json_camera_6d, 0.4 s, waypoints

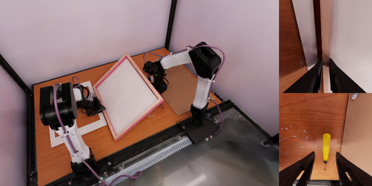R 110 8 973, 0 65 76, 93 -28 24, 49. L -222 99 914, 51 29 81, 72 -66 -21, 15. Camera 782, 0 -65 -76
{"right": {"position": [0.110, 0.008, 0.973], "rotation": [-0.367, -0.703, 0.609, 0.930, -0.278, 0.240], "gripper": 0.049}, "left": {"position": [-0.222, 0.099, 0.914], "rotation": [-0.479, -0.692, 0.540, 0.718, -0.663, -0.212], "gripper": 0.015}}

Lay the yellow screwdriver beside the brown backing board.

{"right": {"position": [0.110, 0.021, 0.991], "rotation": [-0.360, -0.706, 0.610, 0.933, -0.272, 0.235], "gripper": 0.048}, "left": {"position": [-0.222, 0.100, 0.914], "rotation": [-0.478, -0.692, 0.540, 0.718, -0.662, -0.213], "gripper": 0.000}}
